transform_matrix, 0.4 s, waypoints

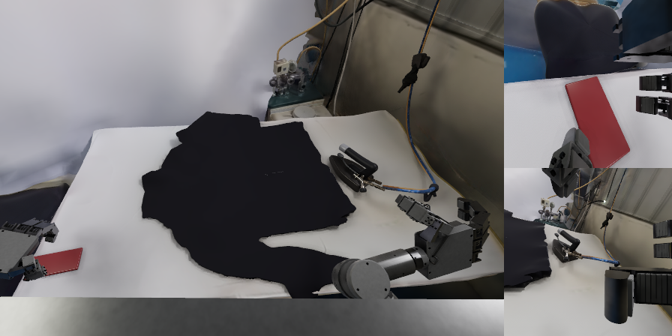R 361 -430 257, 94 -1 -34, 12 94 31, 124, tips -60 -28 152, -103 -170 146, -79 -190 142, -6 -90 64. L 310 623 70, -8 12 -99, 91 41 -2, 85, tips -58 65 140, -75 158 130, -55 187 129, -11 105 32. Base. Camera 58 -1 775, 64 0 -77, 0 -100 0
right matrix: -0.321 0.118 0.940 0.361 0.328 0.945 -0.007 -0.430 -0.888 0.306 -0.342 0.257; gripper: 0.124; thumb: -0.060 -0.028 0.152; index: -0.103 -0.170 0.146; middle: -0.079 -0.190 0.142; ring: -0.006 -0.090 0.064
left matrix: -0.405 0.911 -0.075 0.310 0.903 0.412 0.119 0.623 0.139 -0.020 -0.990 0.070; gripper: 0.085; thumb: -0.058 0.065 0.140; index: -0.075 0.158 0.130; middle: -0.055 0.187 0.129; ring: -0.011 0.105 0.032
base: 0.000 0.000 0.000

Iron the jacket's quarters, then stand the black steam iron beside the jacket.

right matrix: -0.322 0.119 0.939 0.361 0.327 0.945 -0.007 -0.430 -0.888 0.305 -0.344 0.256
left matrix: -0.409 0.909 -0.081 0.310 0.901 0.416 0.123 0.623 0.145 -0.023 -0.989 0.070; gripper: 0.087; thumb: -0.058 0.066 0.140
base: 0.000 0.005 0.009
